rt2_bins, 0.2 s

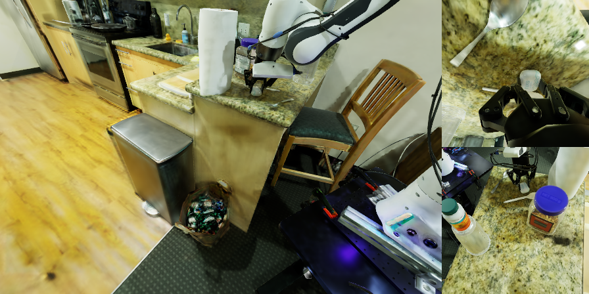R 620 136 18, 34 -16 -93, 44 90 0, 44. Camera 33 632 319, 66 -38 -65, -46 -89 6

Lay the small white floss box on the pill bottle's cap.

0 128 128 138 128 128 128 244
